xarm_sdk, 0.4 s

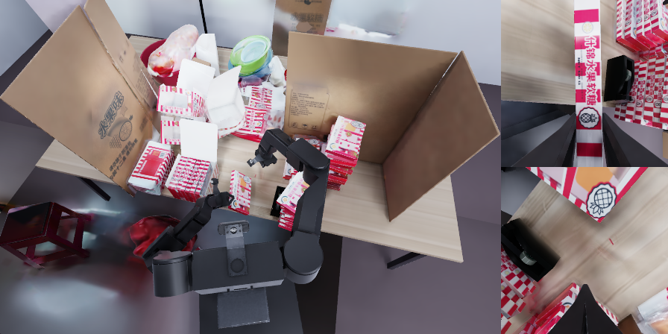R 530 -157 211, -7 12 -99, 89 46 -1, 0. L 385 26 182, 37 -62 -69, -19 -78 60, 25. Camera -158 -43 1390, 50 -3 -86, -11 -99 -2
right.set_servo_cartesian([529.6, -156.7, 211.4, -179.5, -7.7, 117.3])
right.set_gripper_position(0)
left.set_servo_cartesian([384.6, 25.9, 181.9, 138.9, -24.1, 5.9])
left.set_gripper_position(209)

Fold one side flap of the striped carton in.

right.set_servo_cartesian([529.7, -156.9, 211.2, -179.5, -7.7, 117.2])
right.set_gripper_position(3)
left.set_servo_cartesian([423.4, 79.9, 270.9, 157.4, -32.4, -6.5])
left.set_gripper_position(120)
